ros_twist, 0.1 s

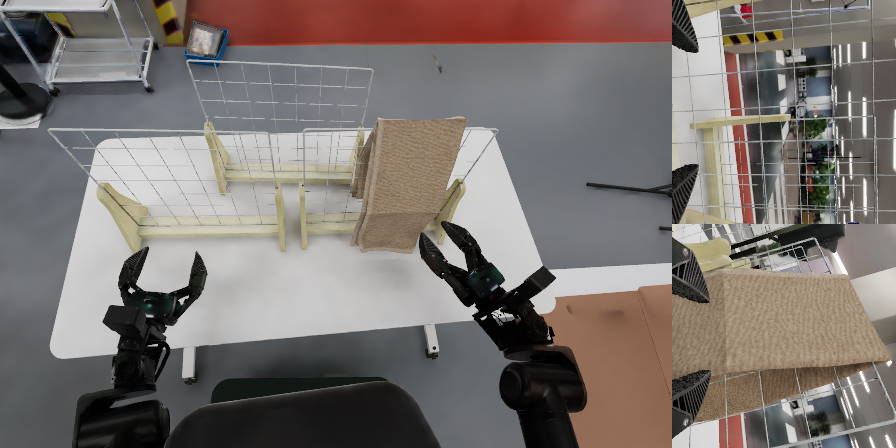R 452 -259 212, 84 54 3, 53 -81 -26, 63. L 443 270 150, 99 -8 -6, -8 -100 -5, 95. Camera 135 -5 866, 44 -8 -89, -3 -100 7

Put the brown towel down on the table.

right_twist: {linear: {x: 0.037, y: -0.091, z: 0.064}, angular: {x: 0.26, y: 0.01, z: 0.73}}
right_gripper: {position: 0.056}
left_twist: {linear: {x: 0.000, y: 0.000, z: 0.000}, angular: {x: 0.00, y: 0.00, z: 0.00}}
left_gripper: {position: 0.095}
